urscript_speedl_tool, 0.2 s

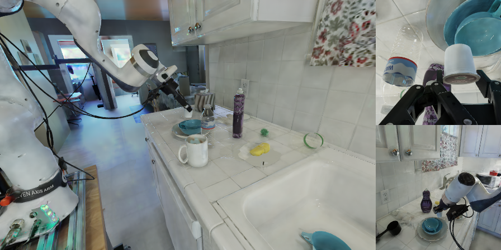R -8 221 741, 61 79 -2, -8 9 99, 50. Camera 377, -3 38 92, 100 7 0

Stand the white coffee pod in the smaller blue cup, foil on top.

speedl(in_tool([0.022, 0.054, 0.052, 0.01, -0.18, 0.16]), a=5)
rq_move(227)
